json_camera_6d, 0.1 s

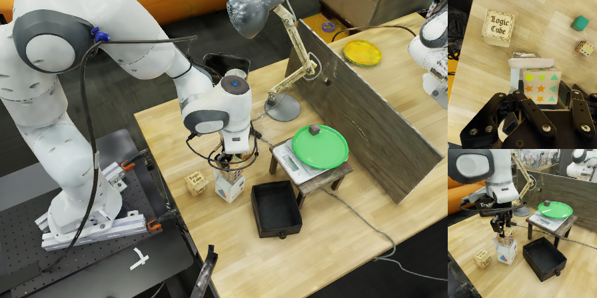R 26 42 1115, -1 57 82, 65 -63 44, 55. Camera 1103, 0 -57 -82
{"arm": {"position": [0.026, 0.042, 1.115], "rotation": [-0.764, -0.533, 0.363, 0.645, -0.626, 0.438], "gripper": 0.055}}

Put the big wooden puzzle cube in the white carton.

{"arm": {"position": [0.018, 0.061, 1.119], "rotation": [-0.750, -0.546, 0.374, 0.661, -0.614, 0.430], "gripper": 0.016}}
